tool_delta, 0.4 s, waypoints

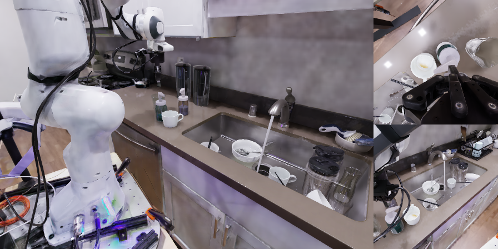R -152 254 958, -2 100 0, -13 0 99, 0. Camera 468, 0 46 89, 100 1 0

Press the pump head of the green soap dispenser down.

R496512504501498501500
